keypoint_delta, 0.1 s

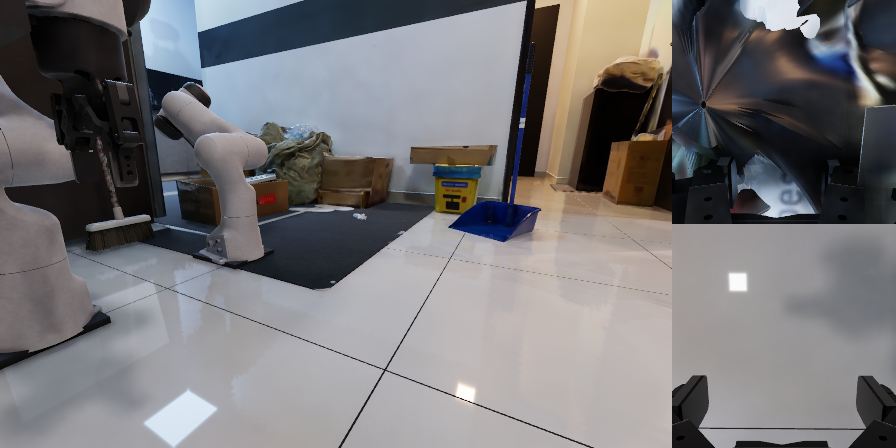R -271 31 353, 1 100 0, -87 0 49, 85. L -552 222 1590, 2 100 -1, 74 -2 -67, 39. Camera 347, 0 24 97, 100 0 0

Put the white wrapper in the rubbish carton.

L504514500474501522520499480
